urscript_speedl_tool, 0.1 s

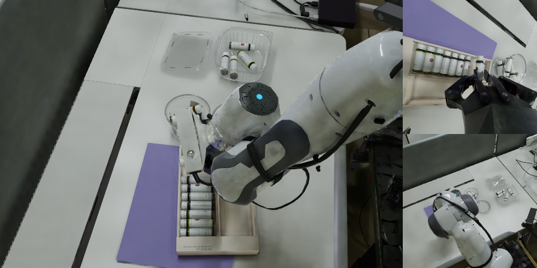R 2 921 591, -30 93 23, -19 -29 94, 21. Camera 996, 0 81 58, 100 0 0

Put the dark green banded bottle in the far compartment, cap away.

speedl(in_tool([-0.013, -0.033, 0.016, -0.13, -0.12, 0.53]), a=5)
rq_move(255)
